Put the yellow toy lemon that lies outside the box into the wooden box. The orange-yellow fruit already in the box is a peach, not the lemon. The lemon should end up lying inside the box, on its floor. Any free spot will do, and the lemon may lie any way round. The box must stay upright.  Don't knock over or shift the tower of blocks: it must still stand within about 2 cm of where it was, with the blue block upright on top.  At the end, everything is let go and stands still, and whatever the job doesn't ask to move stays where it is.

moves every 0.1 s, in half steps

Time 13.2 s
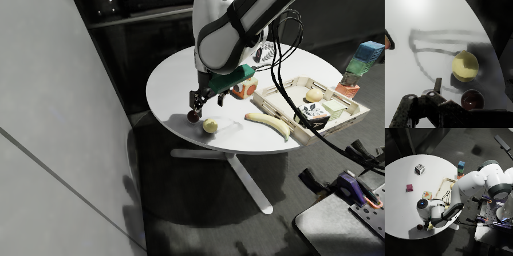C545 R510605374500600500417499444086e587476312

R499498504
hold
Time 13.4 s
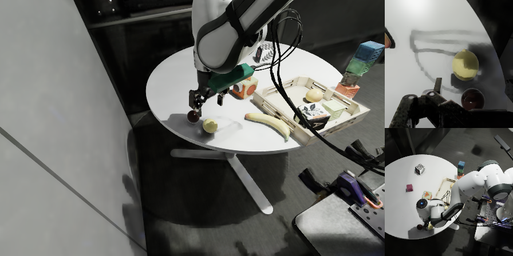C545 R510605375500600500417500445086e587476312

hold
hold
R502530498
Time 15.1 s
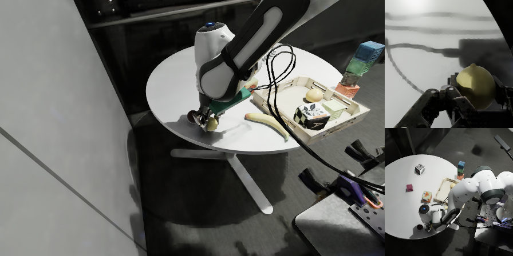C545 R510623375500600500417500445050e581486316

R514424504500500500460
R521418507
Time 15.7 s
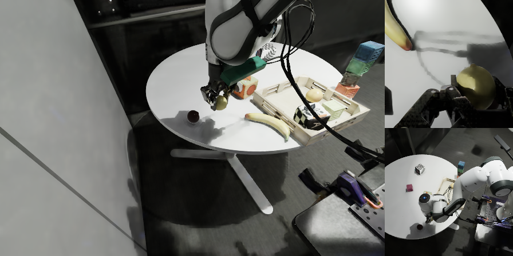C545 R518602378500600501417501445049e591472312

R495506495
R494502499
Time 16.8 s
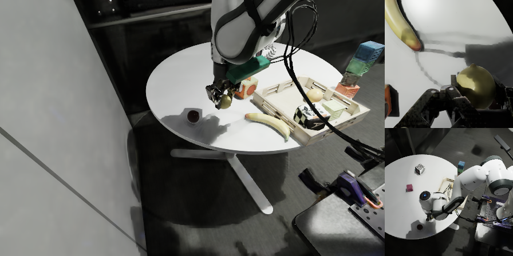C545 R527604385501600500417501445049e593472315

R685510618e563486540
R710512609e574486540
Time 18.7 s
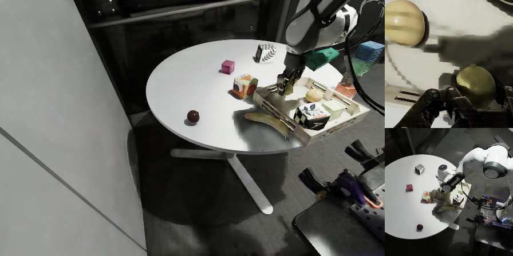C545 R589615410501600501417501445049e613472328

R498522504
R498530502
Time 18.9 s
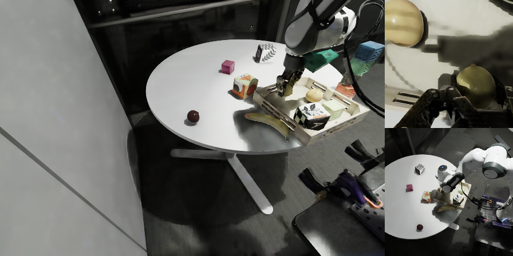C545 R589617410501600500417501445049e613473328

R498530504
R496514501
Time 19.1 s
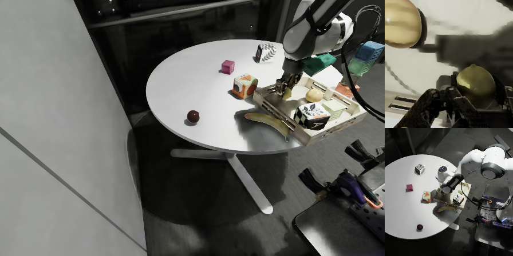C545 R589620410501600501417501445049e612475330

R498508502
R498510502
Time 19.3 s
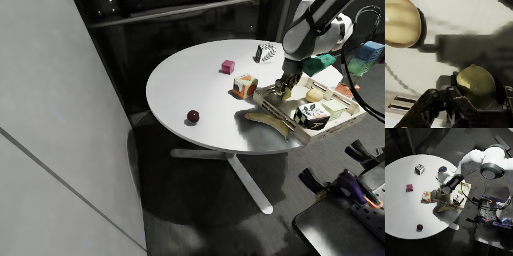C545 R589620410501600501417501445049e612475330

R498518502
R498520502
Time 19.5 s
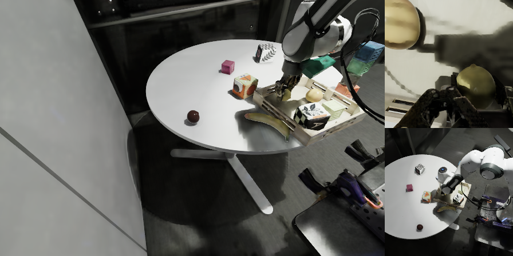C545 R589622410501600501417501445049e612476331

R498518502
R498510502
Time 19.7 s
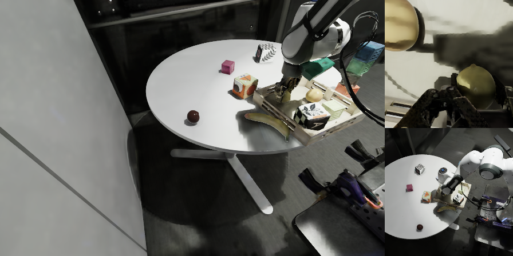C545 R589624410501600501417501445049e611477332

R496504501
R498502502
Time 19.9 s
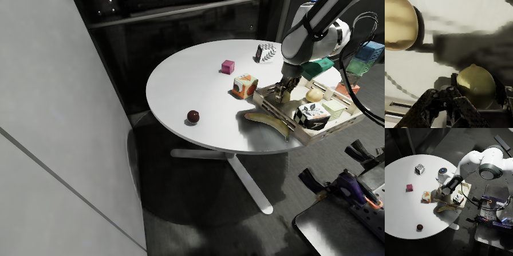C545 R589624410500600501417501445049e611477332

hold
hold
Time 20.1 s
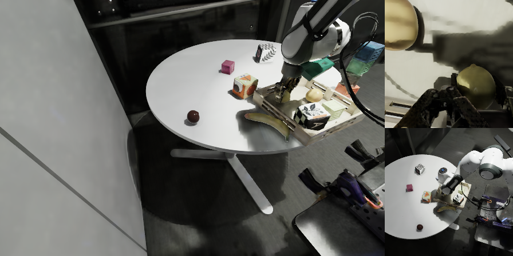C545 R589624410500600501417500445049e611477332

hold
hold
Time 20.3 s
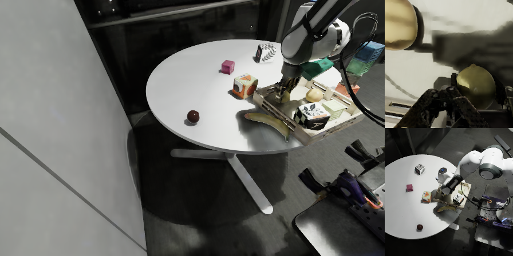C545 R589624410500600500417500445049e612477332

hold
R500500500498500500538
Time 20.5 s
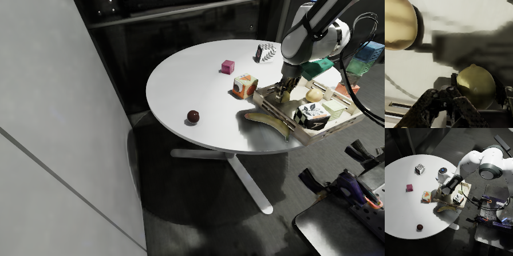C545 R589624410500600500417500445049e612477332

R500498500498500500538
R500492502500500500538
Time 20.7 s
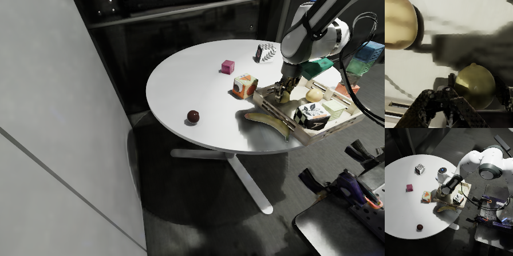C545 R589624411500600500417500445061e612477332

R500486500500500500530
R500450498500500500522
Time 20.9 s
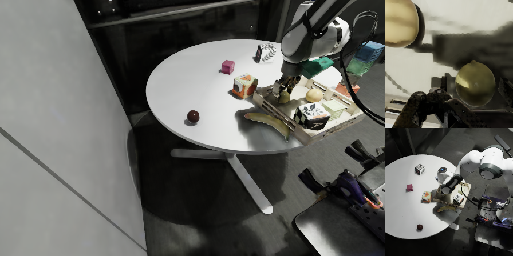C545 R589622411500600500417500445078e612476331

R501418496498500498513
R503392494
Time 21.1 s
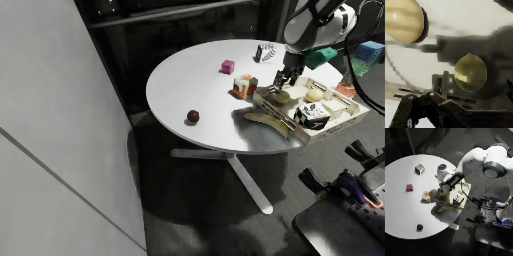C545 R588612411500600500417500445087e614471327

R503394494
R504444497
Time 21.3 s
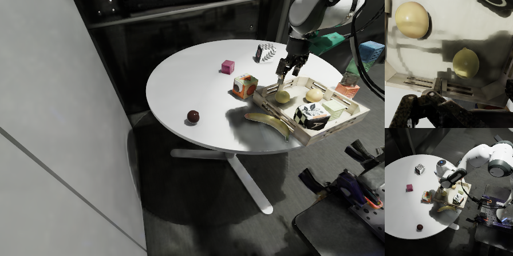C545 R588602411500600500417500444087e615467322

R504486497
R504512497
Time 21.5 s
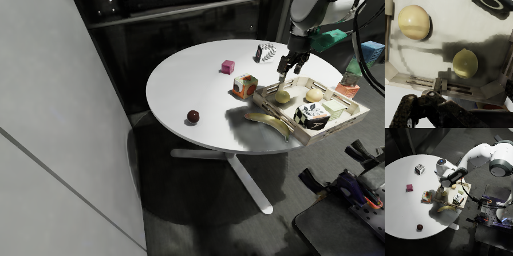C545 R589602411500600499417500445087e615466321

R502504500
R502496500
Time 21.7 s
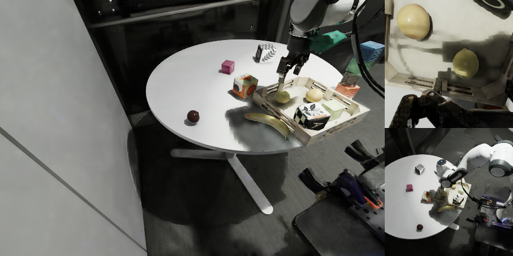C545 R589602411500600500417500445087e615466322

hold
hold
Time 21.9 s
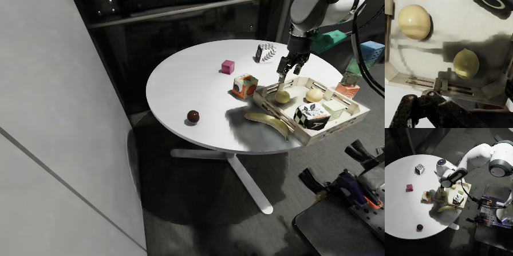C545 R589602411501600500417500445087e615466322

hold
hold
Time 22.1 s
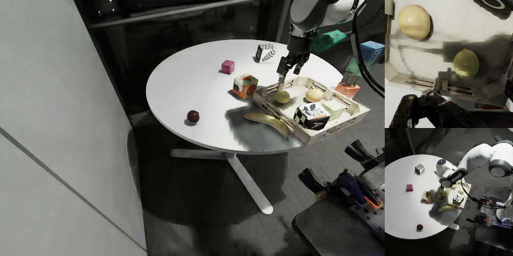C545 R589602411501600500417500445087e615466322

hold
hold
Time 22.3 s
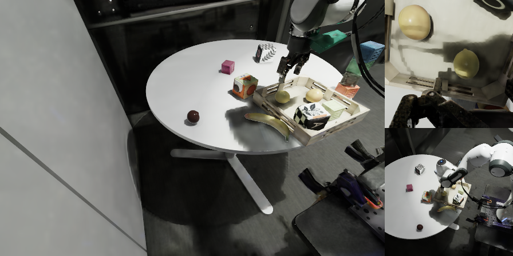C545 R589602411501600499417500445087e615466322

hold
hold
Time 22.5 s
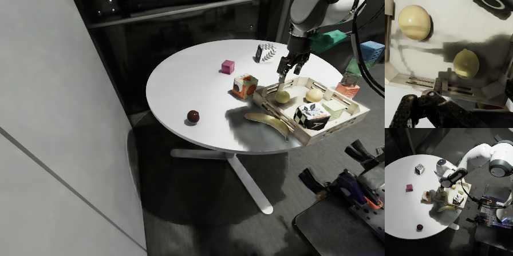C545 R589602411501600499417500445087e615466322

hold
hold
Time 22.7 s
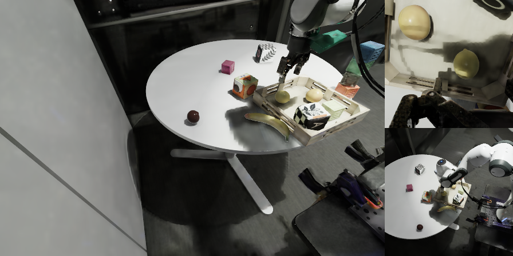C545 R589602411501600499417500445087e615466322

hold
hold
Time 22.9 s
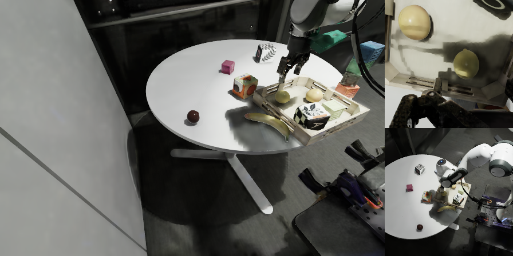C545 R589602411501600499417500445087e615466322

hold
hold
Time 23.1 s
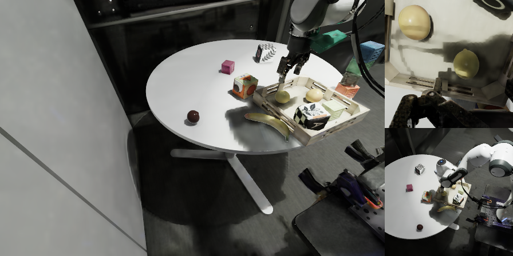C545 R589602411501600499417500445087e615466322

done
